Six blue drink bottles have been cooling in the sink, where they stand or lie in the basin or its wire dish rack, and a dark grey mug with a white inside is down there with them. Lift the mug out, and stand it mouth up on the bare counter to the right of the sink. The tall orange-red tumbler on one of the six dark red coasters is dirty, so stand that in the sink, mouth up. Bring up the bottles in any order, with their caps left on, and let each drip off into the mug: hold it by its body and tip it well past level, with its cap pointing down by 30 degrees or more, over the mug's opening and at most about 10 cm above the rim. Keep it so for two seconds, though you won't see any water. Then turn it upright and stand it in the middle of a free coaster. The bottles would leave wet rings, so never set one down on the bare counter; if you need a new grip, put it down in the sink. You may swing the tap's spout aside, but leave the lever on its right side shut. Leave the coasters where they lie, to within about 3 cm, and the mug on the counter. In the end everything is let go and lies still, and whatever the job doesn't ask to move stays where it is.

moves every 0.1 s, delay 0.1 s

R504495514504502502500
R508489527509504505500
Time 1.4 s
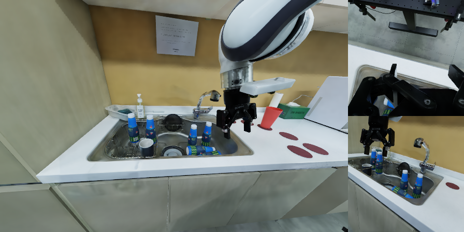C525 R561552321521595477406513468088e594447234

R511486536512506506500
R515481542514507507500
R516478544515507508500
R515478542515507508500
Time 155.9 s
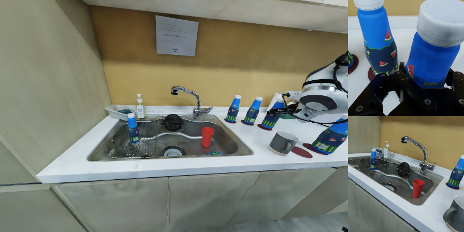C525 R683564416498553585600499503064e624471285

R499514510
R499512510
R499510510
R499509510
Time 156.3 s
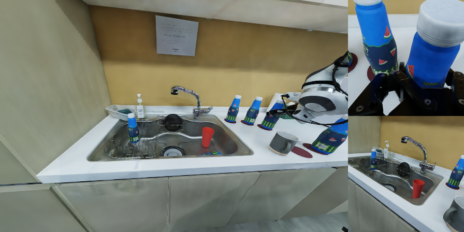C525 R683565416498553585600499503064e624472286

R499508510
R499509510
R498508509
R498507506
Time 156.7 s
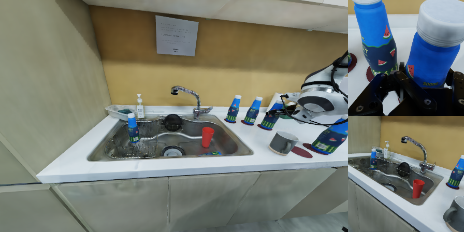C525 R683566417498552585600499503063e624472286

R499503504
R499503501
R499502500
R499502499
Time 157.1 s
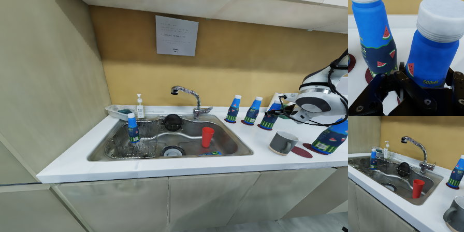C525 R683567419498552585600499503063e624474288

R499502499
R499503499
R499502499
R499502499
R499502499
R499502499
R499502499
R499502498
R499502498500500500524
R499502498500500500524
R499502498500500500524
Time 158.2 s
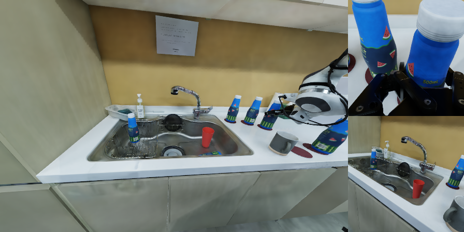C525 R683567419498552585600498503067e624474288

R500500499500500500517
R498488486500500500507
R495479473
R491474463
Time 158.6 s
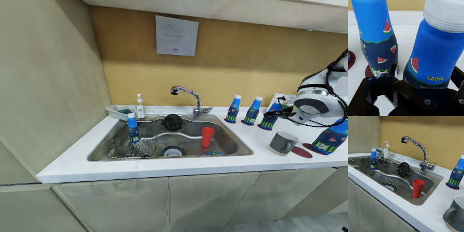C525 R683569417498553585600498503087e624473287

R479473458500498500500
R468474456500496500500
R463478458500495501500
R455482462500494501500
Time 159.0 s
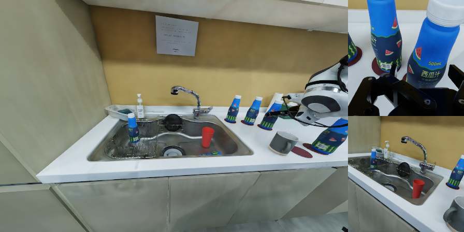C525 R678565408497554584600498505087e621467281

R449486467500493501500
R450488472500494501500
R448489476499493501500
R447490478499492500500
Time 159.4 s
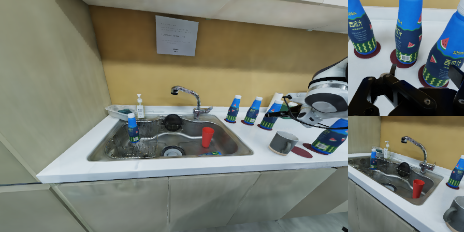C525 R666564401492555583599499510087e617461275

R452490481500493500500
R451491483500492500500
R450491484500492500500
R451491486500492499500
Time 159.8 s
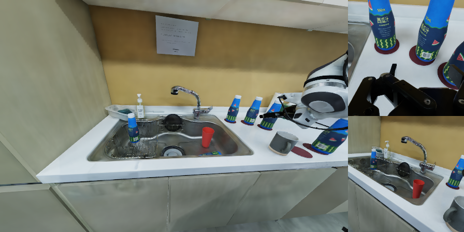C525 R654564398487556582599499517087e614458271

R449491488500492499500
R448492489500492499500
R454492490500493499500
R455493490499492499500
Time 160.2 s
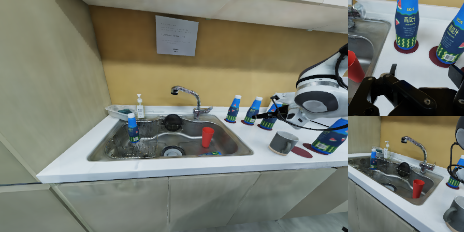C525 R639565397480557580597499525087e611456268

R455493490499492499500
R456494491499493499500
R453494491499492499500
R452495492499492498500
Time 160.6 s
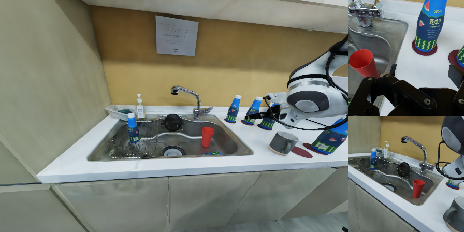C525 R626565396474557578595500532087e608455267

R457495492499492498500
R457495492499492498500
R456495493499492498500
R459496493499493497500
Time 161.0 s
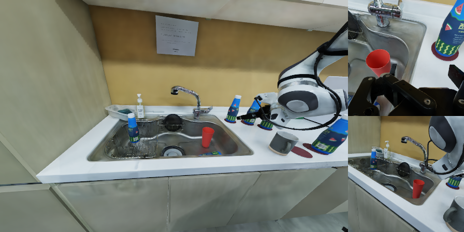C525 R612566395467558575592501540087e605454266

R457496493499492497500
R455497493499492497500
R457497493499492497500
R456498494499492497500
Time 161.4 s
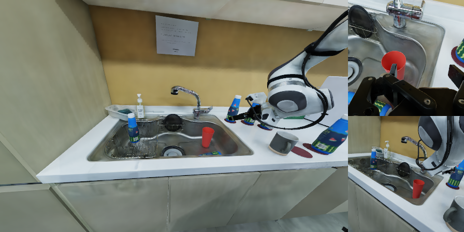C525 R598567395461559571588501547087e603454267

R455498495499492497500
R461499495500493498500
R460500496500493498500
R460502497499493498500
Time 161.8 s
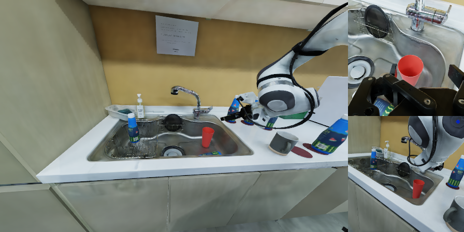C525 R584568394456559567584501554087e600454267

R463503498499493498500
R460504500499493497500
R458504502500493497500
R461503504500493497500
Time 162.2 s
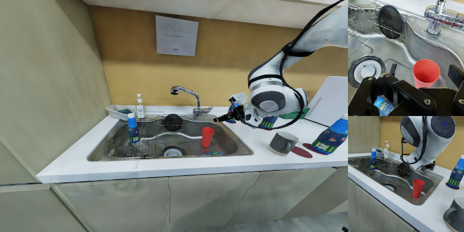C525 R572569392451560563579501561087e598455268

R459504505500493498500
R458504506500493498500
R460504506500493498500
R458505506500493498500
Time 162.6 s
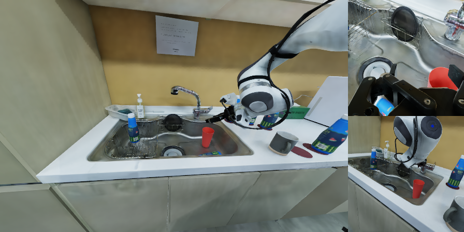C525 R559571391446560559574501567087e596456270

R457505506500493498500
R459505507501493498500
R458505507501493498500
R456505507501492498500
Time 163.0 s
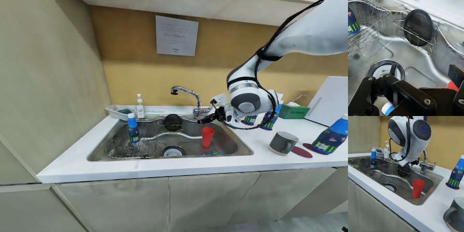C525 R544573391441559554569502573087e593458273

R458505507501493498500
R456505507501493498500
R455505508501492498500
R457505508501492499500
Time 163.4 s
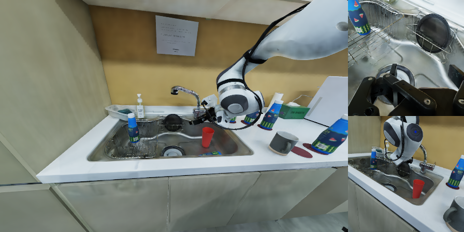C525 R532575390437559550564502577087e590461277

R456505508501493499500
R455506508501493500500
R456505508501493500500
R456505508501493499500
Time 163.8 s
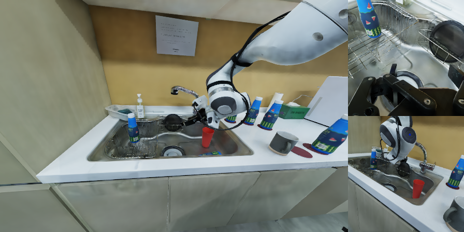C525 R518577390432558545557502582087e587464281

R457505508501494500500
R457504509501494500500
R456504509501494500500
R456504509501494500500
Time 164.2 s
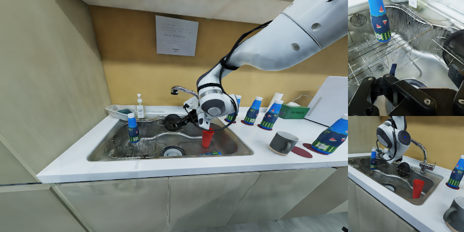C525 R505579390428557540550502587087e583468285

R456504509500495501500
R455504509500495501500
R455504509500495501500
R455504510500495501500
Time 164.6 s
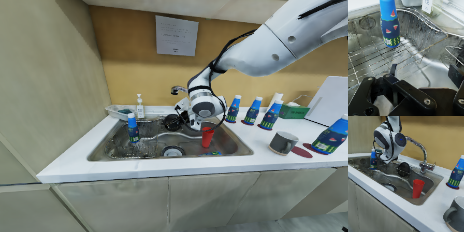C525 R493581389425555535543501590087e579473288

R455504510500496502500
R454504510500496502500
R454504510500496502500
R454503510500495502500
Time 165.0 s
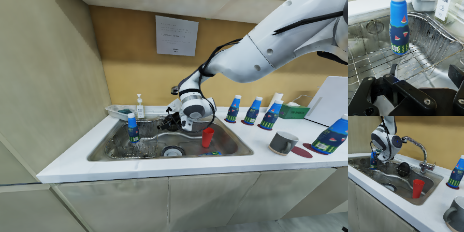C525 R480583389421554530536501593087e574479292

R454503510500495502500
R454502510500495502500
R456502510500496503500
R465500510500497503500
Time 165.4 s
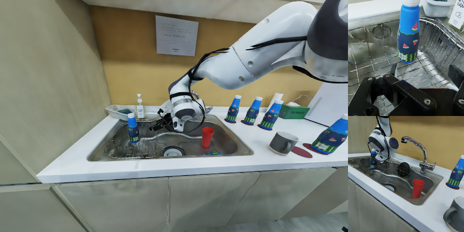C525 R465586388419553525529500596087e569486294

R470499511500498503500
R475498511499498503500
R478496510499498502500
R480496509
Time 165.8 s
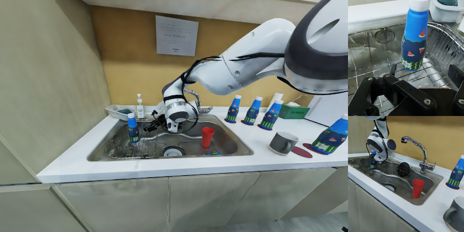C525 R459587389417551523526499596087e565491296

R483495508499499502500
R485495508
R487495507499499502500
R487495507
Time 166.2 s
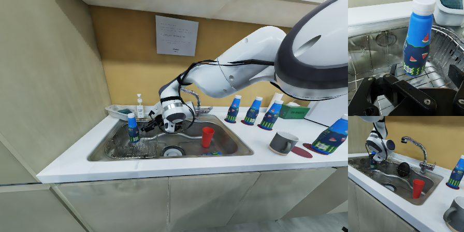C525 R454588389416550522525499597087e563494296

R487496507499499502500
R490495507
R493495507
R496494507
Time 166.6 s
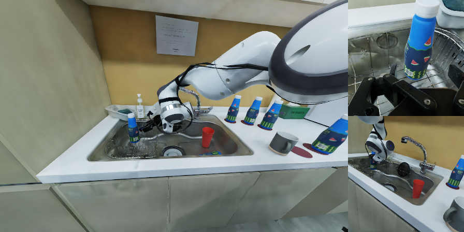C525 R451588389416549521523499597087e562496297

R497493507
R498493506
R498494505
R499496503
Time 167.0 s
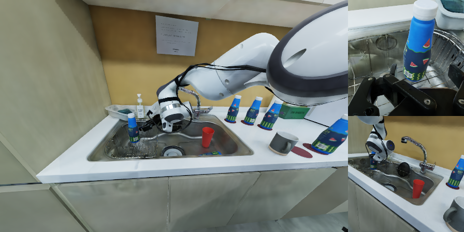C525 R451587390415549521523499597087e562497297

hold
hold
hold
hold
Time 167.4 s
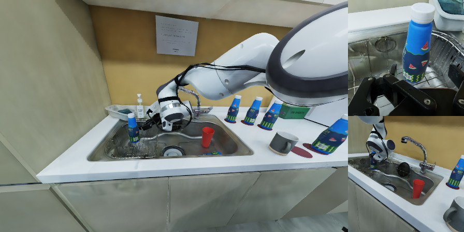C525 R450587391415549520524500597087e562497297

hold
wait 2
R487505502
R473511505500501501500
R464515507
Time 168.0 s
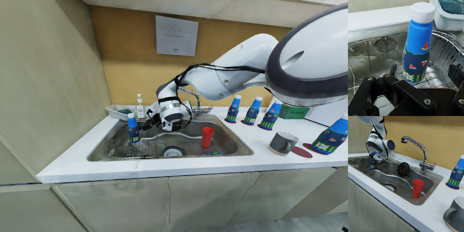C525 R449587391415549520523501597087e560500297

R458521509
R459522511
R464520514502503500500
R469517515502503501500
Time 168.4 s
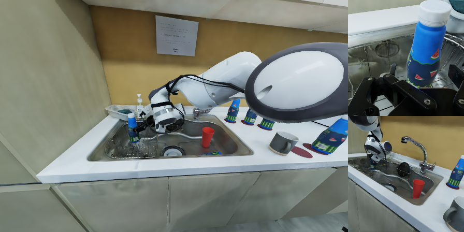C525 R439592391415549518522502597087e555508297

R478512514502504501500
R482509514502503501500
R485507513502503500500
R486505511502503500500
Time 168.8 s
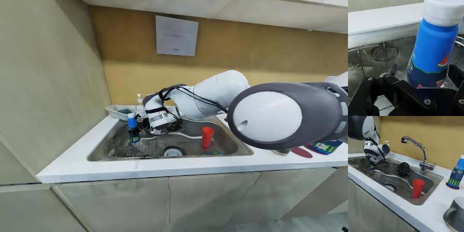C525 R433596393415548519523502597087e550519296

R487504509
R487504507
R488505506
R488505506
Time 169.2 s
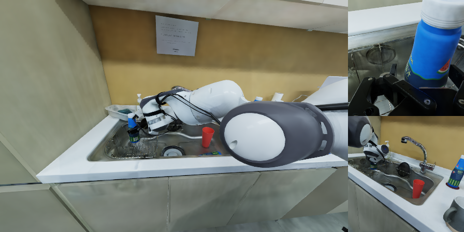C525 R430597394415548521524501597087e548525294

R490504505
R493502504
R495500503
R497499503
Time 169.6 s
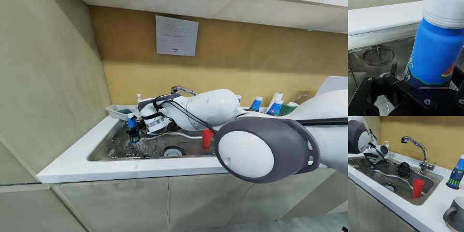C525 R427599395415548521525501597087e546531293

R498498502
R498499502
R498500501
hold
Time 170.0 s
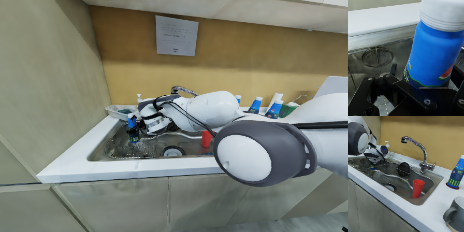C525 R427598396415548522525501597087e546532293

hold
hold
hold
R501499500500500500460
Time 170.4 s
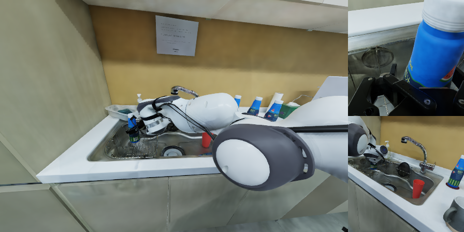C525 R427598396415548522525500597087e546533292

R501499500500500500460
R501499500500500500460
R501499500500500500460
R501500499500500500460
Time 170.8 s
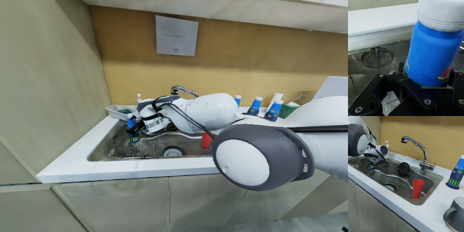C525 R427598396415548522525500597066e546533292

R501500500500500500460
R507479499502498500460
R512459498504496501490
R524443496509491502490
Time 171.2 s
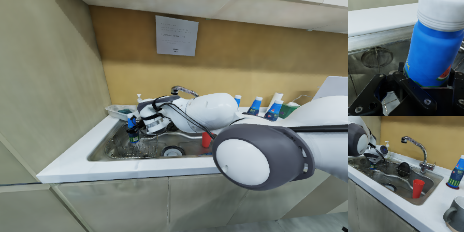C525 R427597396415548522525500597066e547531293

R534433492512488503490
R546436485516484503490
R554442478518482503490
R560451472520481502490
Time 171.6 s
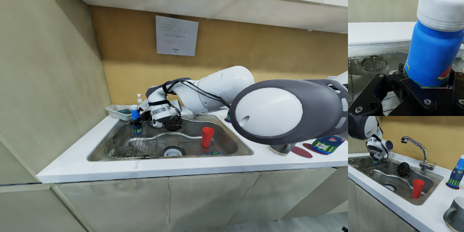C525 R435581400411541520517488598066e554515297

R563457468521481502490
R559464467521483502490
R555469467520484502490
R546474469517487501490
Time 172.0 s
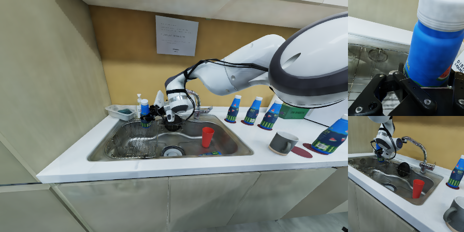C525 R452570398407535513501469595066e569497300

R542476471517489501490
R541475473517490502490
R543475474518489503490
R546474476519489503490
